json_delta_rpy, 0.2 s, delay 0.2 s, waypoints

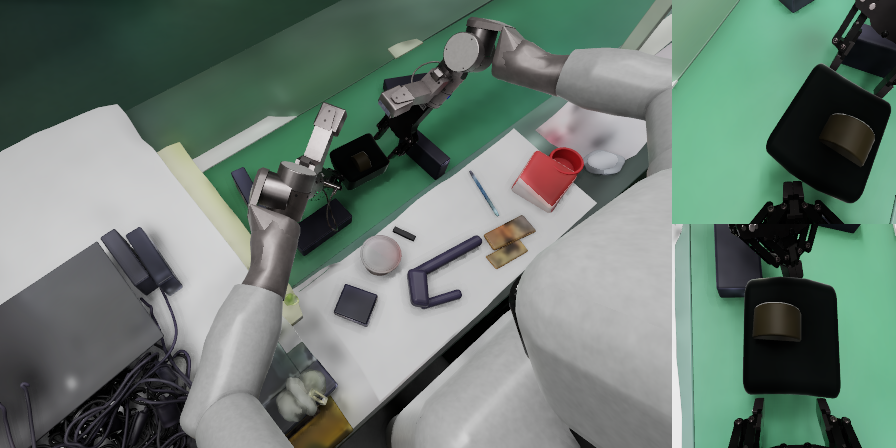R 504 -292 94, 19 49 -85, 98 -10 16, 49. L 524 -151 86, 31 -61 -73, -90 -44 -2, 0. Camera 112 167 841, 36 -29 -89, -63 -78 0

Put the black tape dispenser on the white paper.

{"right": {"position": {"x": -24.1, "y": -0.7, "z": 8.5}, "rotation": {"roll": 1.3, "pitch": -1.2, "yaw": 1.1}, "grip": 0.71}, "left": {"position": {"x": -30.7, "y": -22.9, "z": 9.8}, "rotation": {"roll": -1.9, "pitch": -0.1, "yaw": -0.8}}}
